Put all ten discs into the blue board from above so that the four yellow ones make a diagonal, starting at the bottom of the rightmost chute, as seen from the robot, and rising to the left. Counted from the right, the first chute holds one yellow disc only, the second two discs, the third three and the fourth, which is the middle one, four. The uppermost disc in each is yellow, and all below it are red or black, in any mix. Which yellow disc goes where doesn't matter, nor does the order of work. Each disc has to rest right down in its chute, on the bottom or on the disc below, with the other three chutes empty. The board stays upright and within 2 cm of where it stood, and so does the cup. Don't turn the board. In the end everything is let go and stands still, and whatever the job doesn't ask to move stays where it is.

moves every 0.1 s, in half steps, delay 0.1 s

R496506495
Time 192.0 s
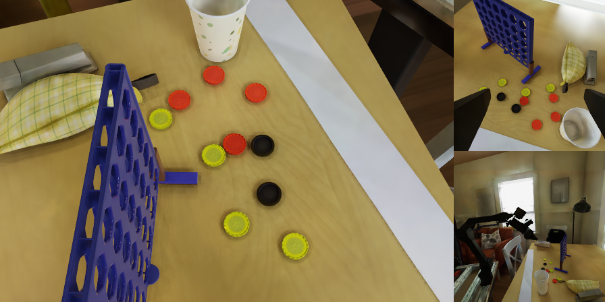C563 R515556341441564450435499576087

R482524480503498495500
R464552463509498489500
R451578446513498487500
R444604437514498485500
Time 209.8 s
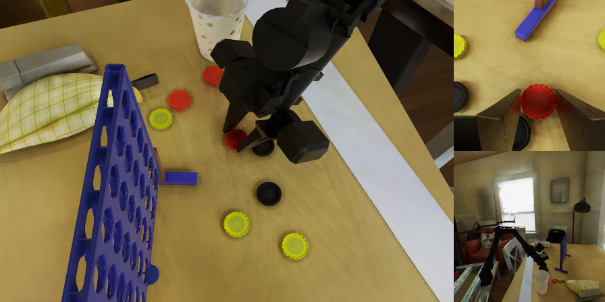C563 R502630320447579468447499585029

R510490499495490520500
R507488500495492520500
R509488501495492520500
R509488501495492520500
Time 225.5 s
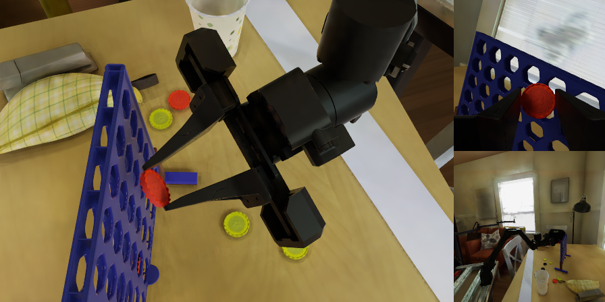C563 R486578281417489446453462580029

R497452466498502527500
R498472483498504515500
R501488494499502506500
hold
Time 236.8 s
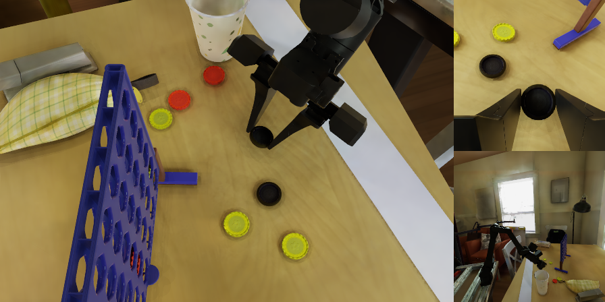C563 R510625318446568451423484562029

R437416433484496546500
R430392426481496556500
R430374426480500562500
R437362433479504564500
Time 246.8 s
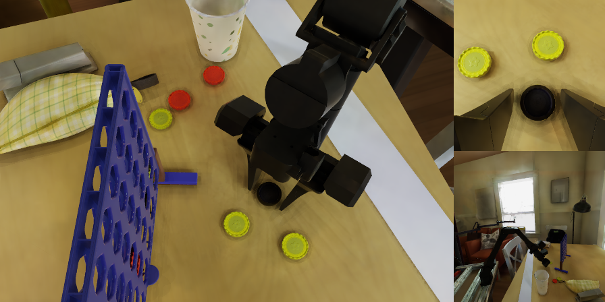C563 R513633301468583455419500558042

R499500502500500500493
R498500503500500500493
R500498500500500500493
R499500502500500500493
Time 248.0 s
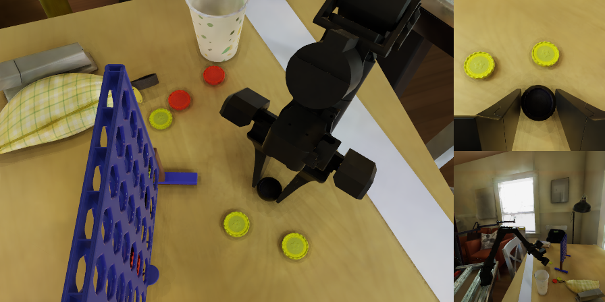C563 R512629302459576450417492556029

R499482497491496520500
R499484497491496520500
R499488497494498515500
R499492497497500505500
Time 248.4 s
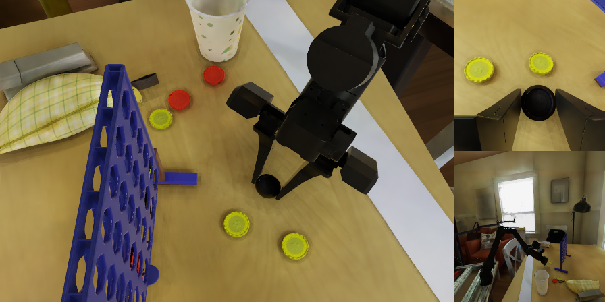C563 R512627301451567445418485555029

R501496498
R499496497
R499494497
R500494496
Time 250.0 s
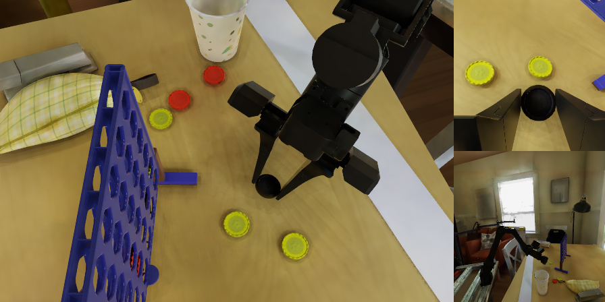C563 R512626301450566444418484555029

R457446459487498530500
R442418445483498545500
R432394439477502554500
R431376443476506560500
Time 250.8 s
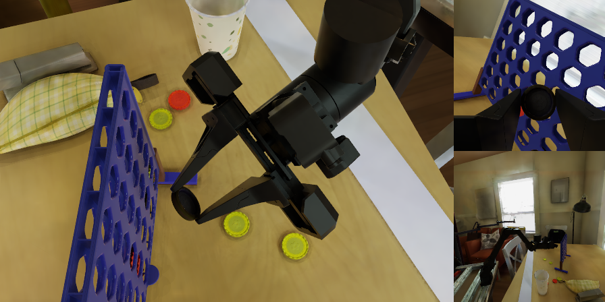C563 R490588283422505438443452567029

R479404504479518539500
R487428506485516529500
R492460505491510516500
R495486504496504507500
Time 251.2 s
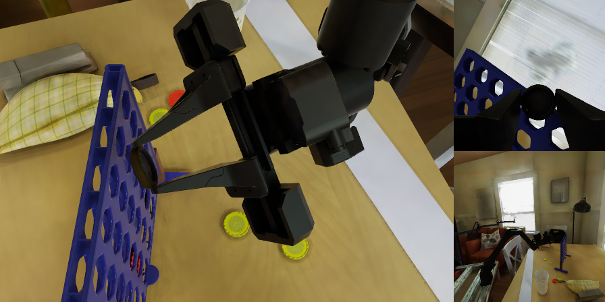C563 R485570283418477448465450579029

hold
hold
hold
hold
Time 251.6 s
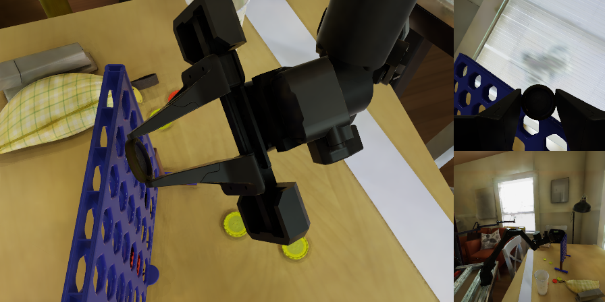C563 R485569283418474449466450580029

hold
hold
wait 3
R492492498496504507500
R481484501492508514500
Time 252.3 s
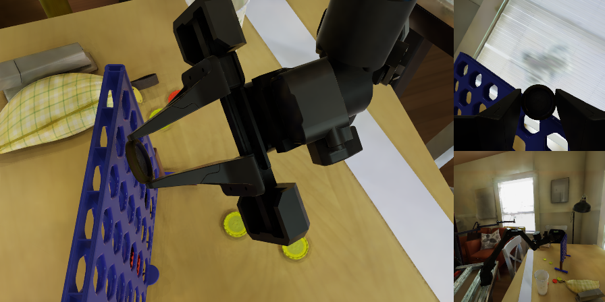C563 R485569283418474449466450580029

R479478499489506519500
R483482502492506514500
R486492501496506511500
R489498498497506512500
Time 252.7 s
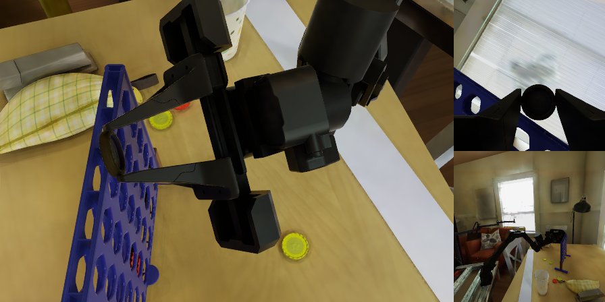C563 R481566283419463455475452584029

R490496501496506514500
R490496501497506512500
R490496501497506510500
R492498502497506510500
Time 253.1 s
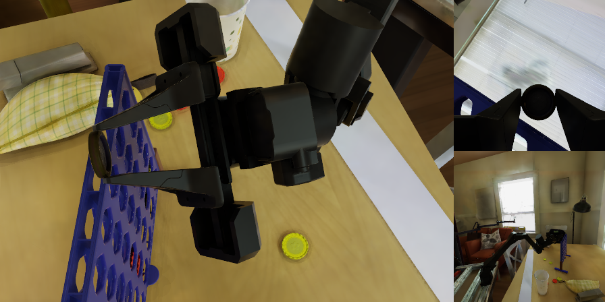C563 R479566283421455459483451586029

R493500500499504506500
R493502500
R493500500
R496506500
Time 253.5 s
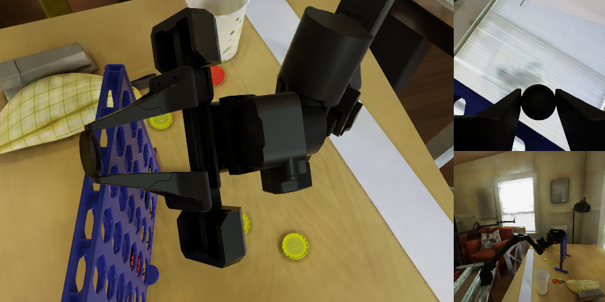C563 R477566283421452461487451586029

R500506500
R501508498
R501508498
R500508500
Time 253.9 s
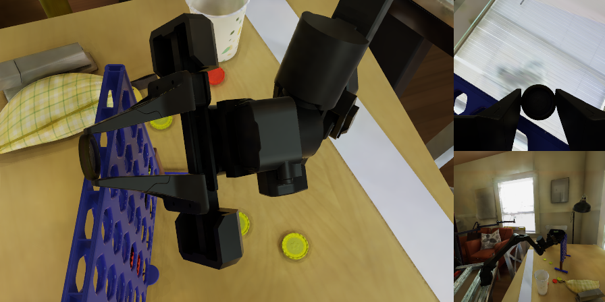C563 R477567283421453461487451586029

R500504500
hold
hold
hold
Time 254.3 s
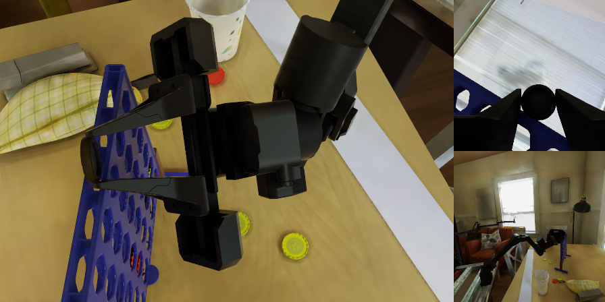C563 R477568283421452461487451586029

R500496500500500500514
R500492500500500500507
R505494503500498496500
R511496504502496492500
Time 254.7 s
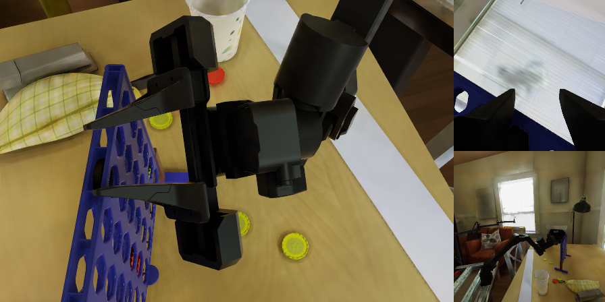C563 R477567283421453461487451586036

R513496505503494490500
R510496503502496492500
R513494505503492483500
R519488507506488474500
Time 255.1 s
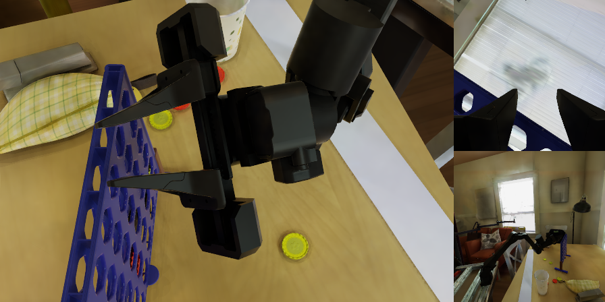C563 R480567284419459457480451585036

R522488510512488468500
R523488509514490469500
R513494505508494482500
R503498502502500492500
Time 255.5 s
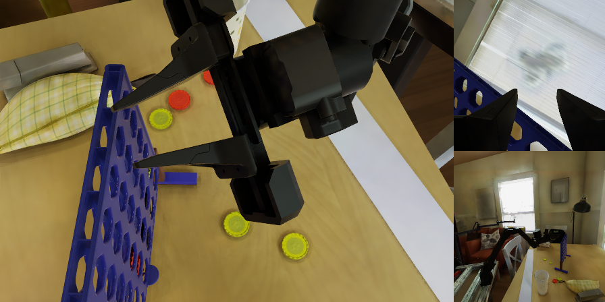C563 R483564285416479450465451580036

hold
hold
hold
hold
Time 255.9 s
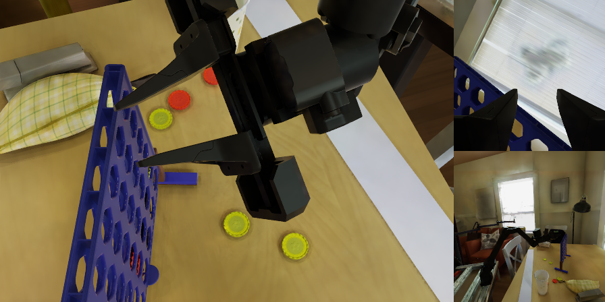C563 R484564286416481450464451579036

R501500503501500498500
R502506508508498495500
R504518516513498489500
R504532528519498483500
R509542540525498477500
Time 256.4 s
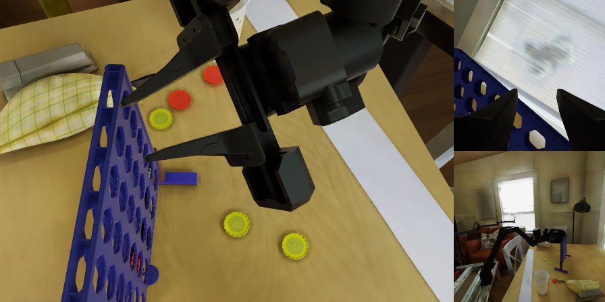C563 R484566288415488448461448576036

R516552551530498473500
R525562564532498470500
R534570573532498465500
R539574579530498464500
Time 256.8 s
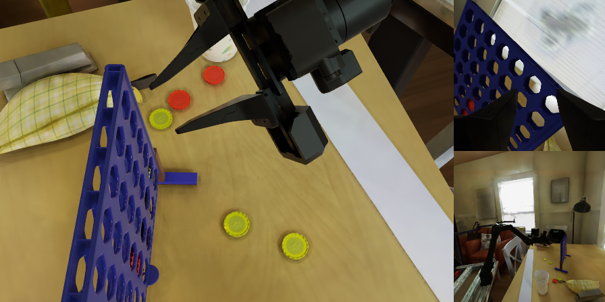C563 R488576299416515447449442564036

R546574583529500466500
R549572582528500468500
R549564578524500470500
R546556569520502474500
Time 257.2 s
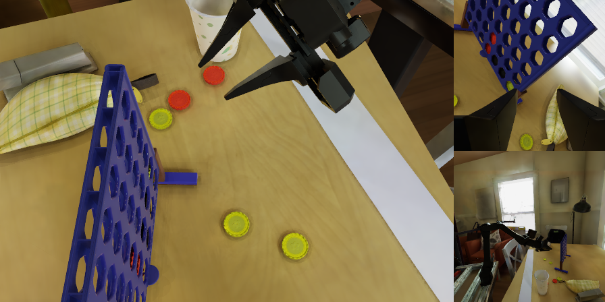C563 R498590316423543453436444553036

R536542554514502480500
R522524534509502489500
R510510515505500496500
R502502504
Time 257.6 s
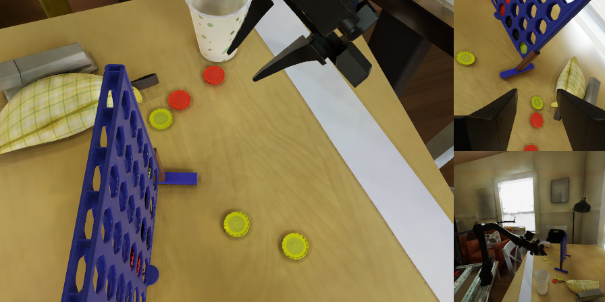C563 R504596325428556458430448549036

hold
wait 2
R497506501502500497500
R488514500505502491500
R474524496511502485500
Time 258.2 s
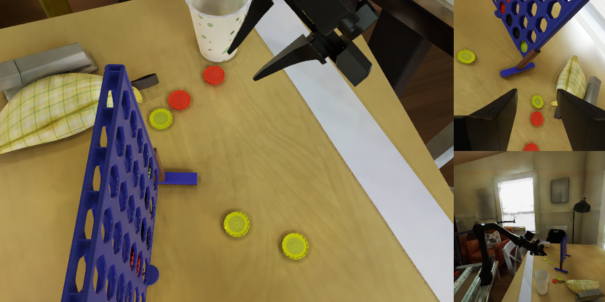C563 R504597325429557458430448548036

R462534498516502477500
R454544503518502469500
R452556511519504465500
R450560517519506460500
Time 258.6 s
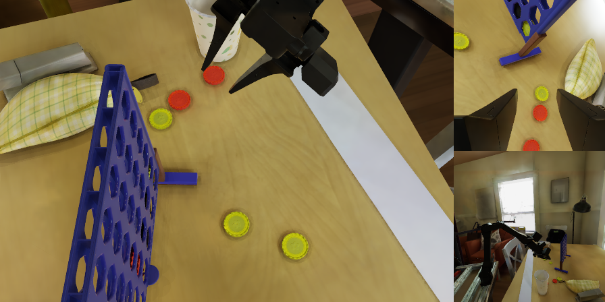C563 R496604326440573467422456545036

R454564524516506456500
R458562531516508454500
R464560537513510454500
R473554538509510457500
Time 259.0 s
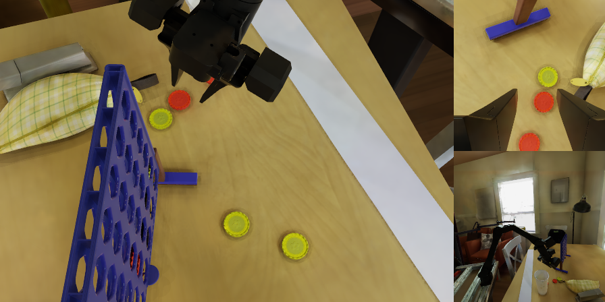C563 R487617331464591479414476545036

R479548536507510460500
R486540531506508466500
R490528524503508476500
R496516514502504485500
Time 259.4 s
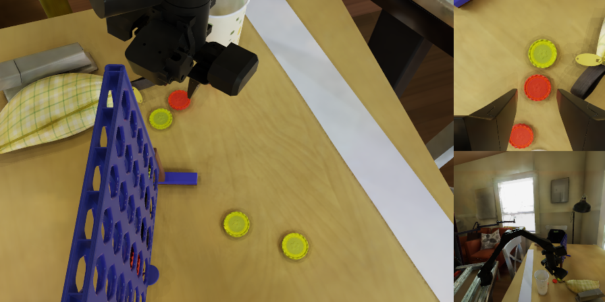C563 R483626339487598485414496551036

R499506506501502494500
hold
hold
hold
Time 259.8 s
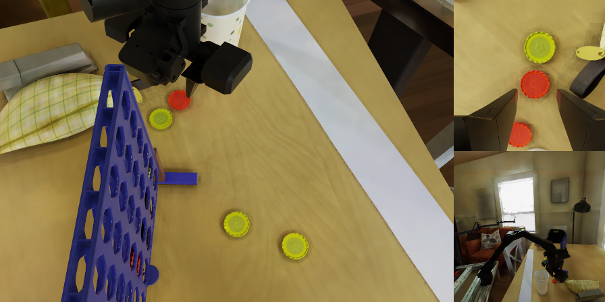C563 R483628340491599486415500552036

hold
R498512496500500500473
R499522490500500500473
R500518493500500500487
R499516497500500500508
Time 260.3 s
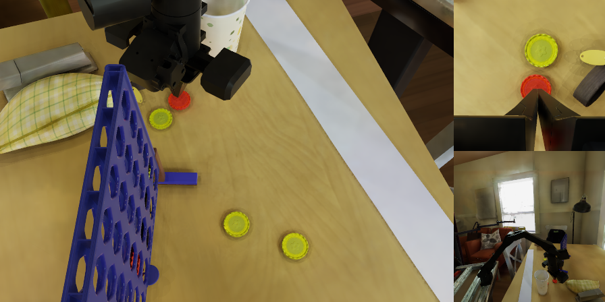C563 R483630339491599486414500552004

R499518497
R506514490496500502500
R514506480494498503500
R512502484
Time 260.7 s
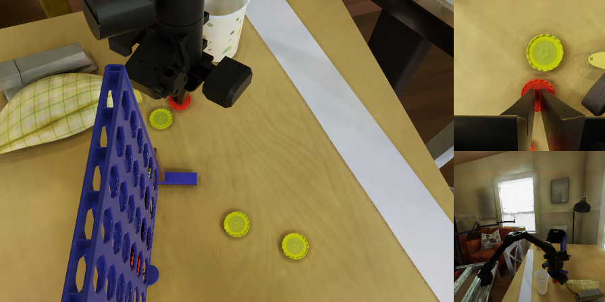C563 R483632338490598485414499552005

R513502482491498504500
R515500479487496506500
R512502484490498506500
R513500482490496506500
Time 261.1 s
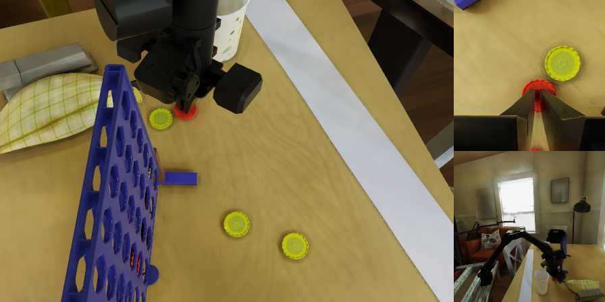C563 R486632334487597478413500550005

R517500480487496506500
R514502485490498506500
R513502482490496506500
R515500479487496506500
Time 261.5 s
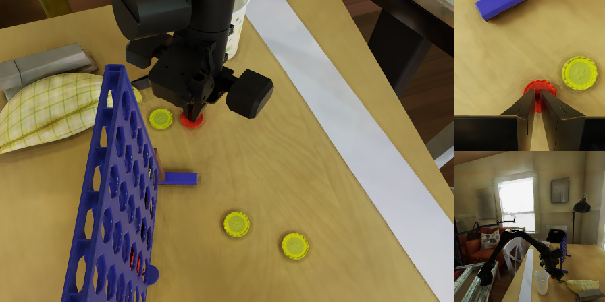C563 R488632330483594471412499548005

R512502484491498504500
R515502483490498506500
R515500479487496506500
R514502485488496505500
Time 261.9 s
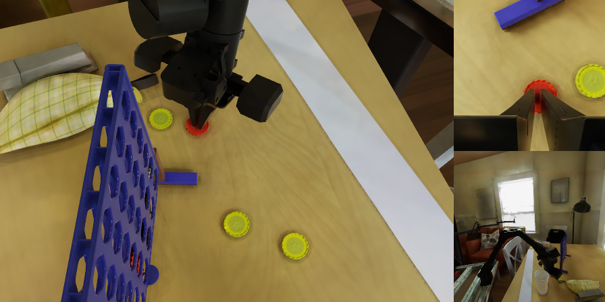C563 R490632327479591463412499547005

R514500485491496504500
R514502485491498504500
R512502484490498506500
R513502482488498505500
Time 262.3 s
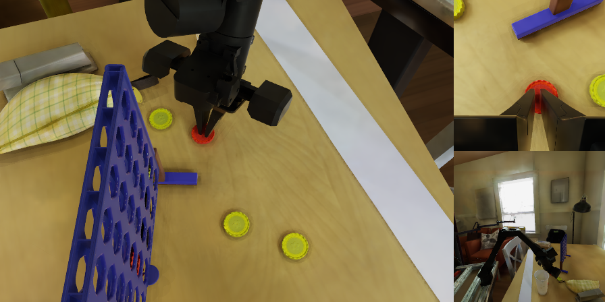C563 R493632324477587456411499545005

R511500485491498504500
R513500487492498502500
R512502488492496502500
R506502494
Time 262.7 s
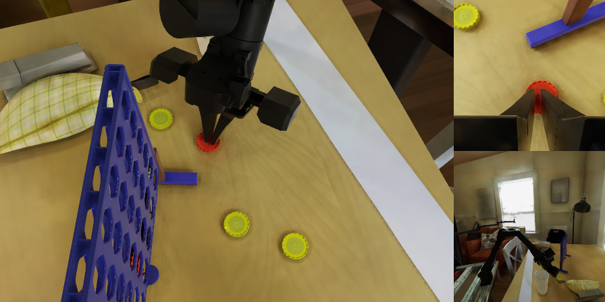C563 R495632321475583450410499544005

R504492498
R502484501
R501476505
R502476513
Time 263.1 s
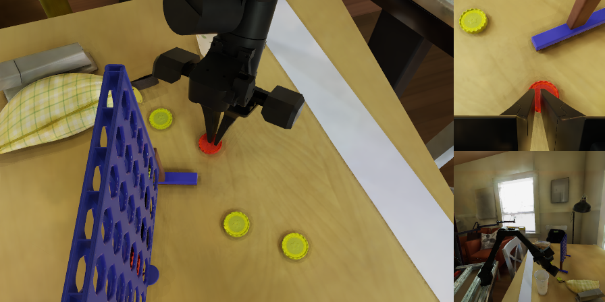C563 R496630320476582449410500543005

R502484513
R501494505
hold
hold
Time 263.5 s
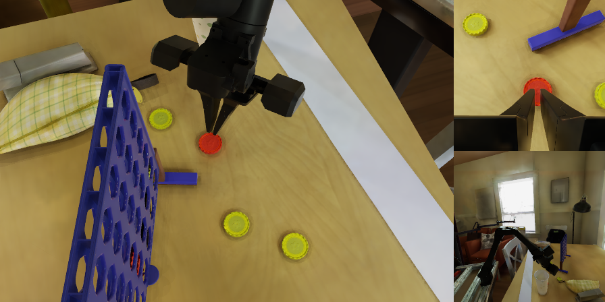C563 R495627322475582449410500544005

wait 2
R498504499500500500538
R497508498500500500538
R498510496500500500524
R499510495
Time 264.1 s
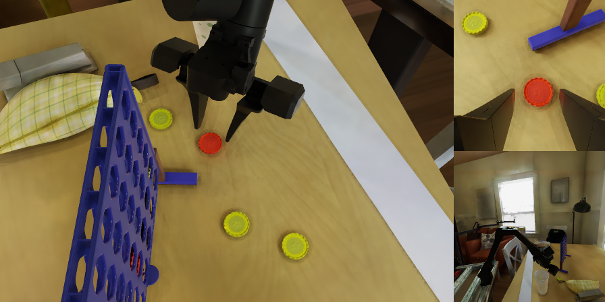C563 R495628322476582449410500543043

R498508496
R498508496
R497508498
R498510496
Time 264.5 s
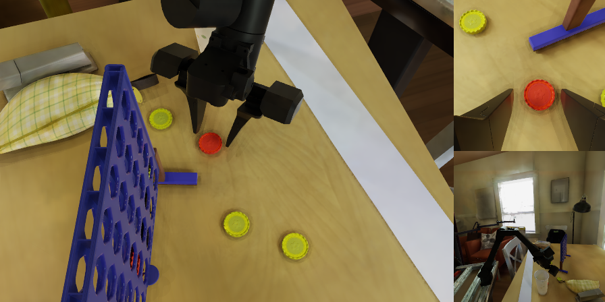C563 R495630321476582449410500543044

R498510496
R498508496
R498508496
R498508496
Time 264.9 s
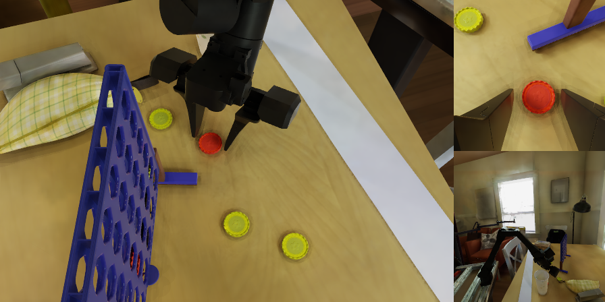C563 R494632321476582449410500543044

R497510498
R498508499
hold
hold
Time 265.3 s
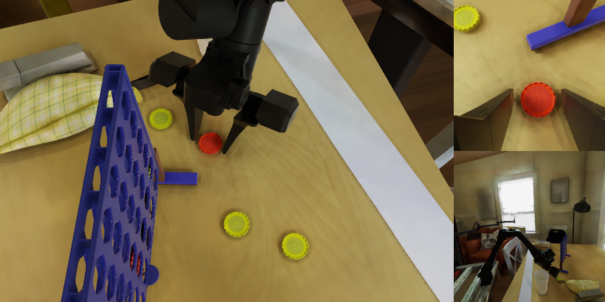C563 R494633320475582449410500543044

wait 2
R500502500500500500495
R500500500500500500495
R500500500500500500493
R501500498500500500493
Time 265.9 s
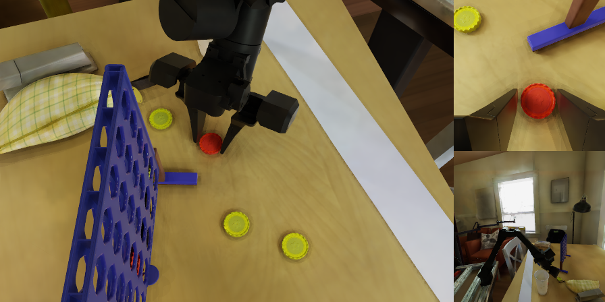C563 R494633320475582448410500543036

R501500498500500500493
R500500500500500500494
R500490500500500500495
R499480502500500500495
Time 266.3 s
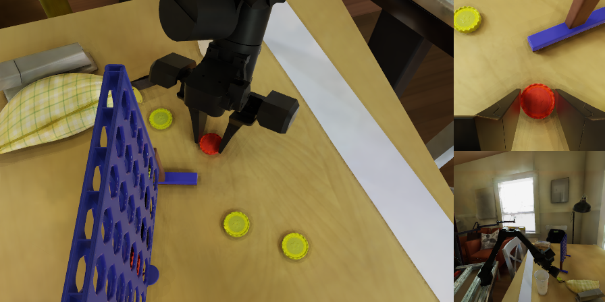C563 R494633320475582448410500543030

R502480497498500508506
R505486491496500519500
R509492489496498523500
R508490491494498522500
